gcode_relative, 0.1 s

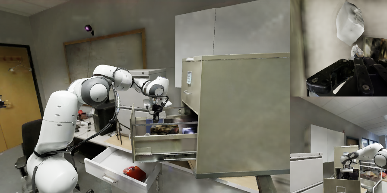R 625 -90 312, -7 18 -98, 83 56 5, 0. Camera -180 -550 739, 82 53 -22, 54 -84 -4

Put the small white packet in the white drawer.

G91 G1 X-0.7 Y2.5 Z-2.1 A0.5 B0.7 C-0.9 S40.4
